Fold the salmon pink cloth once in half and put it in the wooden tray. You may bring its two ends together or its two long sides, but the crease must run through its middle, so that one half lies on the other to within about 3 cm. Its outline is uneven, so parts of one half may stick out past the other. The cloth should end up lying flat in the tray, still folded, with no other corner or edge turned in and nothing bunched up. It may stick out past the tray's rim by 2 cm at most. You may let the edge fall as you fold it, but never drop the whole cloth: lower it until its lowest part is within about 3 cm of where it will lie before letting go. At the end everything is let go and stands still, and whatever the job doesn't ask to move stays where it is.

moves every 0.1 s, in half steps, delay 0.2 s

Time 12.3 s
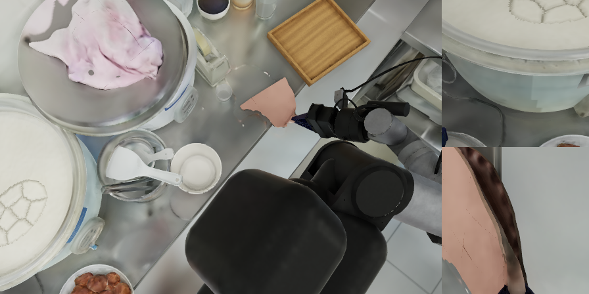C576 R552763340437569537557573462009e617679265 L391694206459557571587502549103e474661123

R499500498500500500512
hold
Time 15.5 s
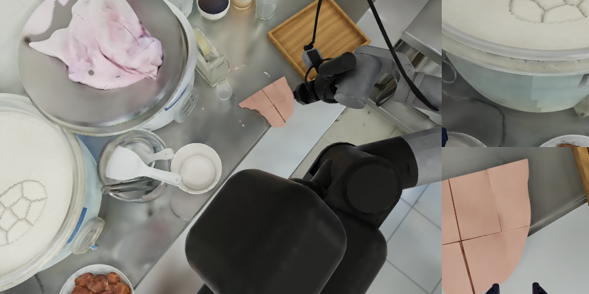C576 R555745351476593528592513536024e620650301 L391694206459557571587502549103e474661123

hold
R492520522501496494500
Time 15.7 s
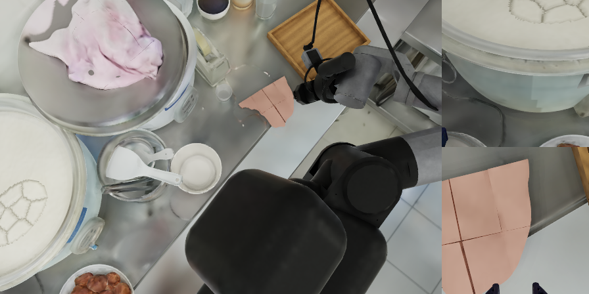C576 R555745351476593528592513536024e619650303 L391694206459557571587502549103e474661123

R485540542504494489500
R487538538504496489500
R486538531503496490500
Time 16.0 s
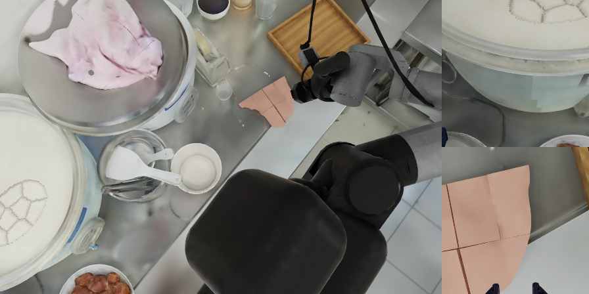C576 R554749356479593529592509539024e617651308 L391694206459557571587502549103e474661123

R490538533504494489500
R491534530503494490500
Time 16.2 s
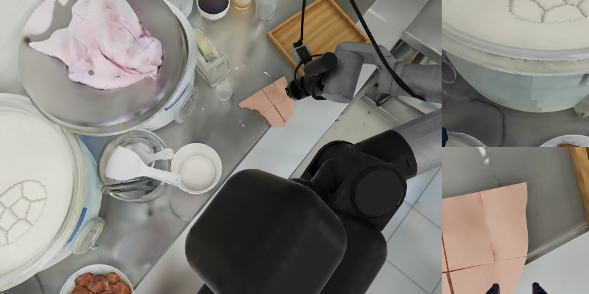C576 R552753359482594530591505540024e614652315 L391694206459557571587502549103e474661123

R494518515
R496516511
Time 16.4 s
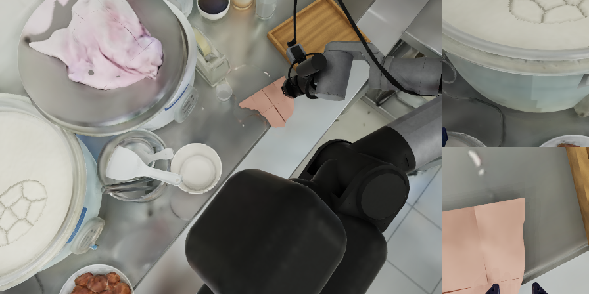C576 R551757362485594530591501542024e611653319 L391694206459557571587502549103e474661123

R499524511
R499522511502500499500
